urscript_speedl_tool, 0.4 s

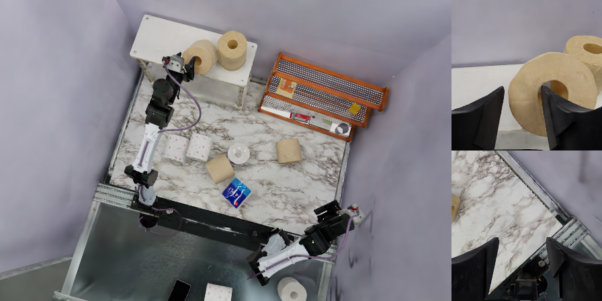R 416 1222 -43, 59 72 36, 53 0 -85, 67. L -145 1055 542, 35 -6 93, 94 -1 -35, 52. Camera 1522, 0 98 18, 100 0 0

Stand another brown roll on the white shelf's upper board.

speedl(in_tool([0.000, 0.000, 0.000, 0.00, 0.00, 0.00]), a=5) # right
rq_move(63) # right
speedl(in_tool([-0.003, 0.001, 0.001, 0.00, 0.00, 0.00]), a=5) # left
rq_move(106) # left
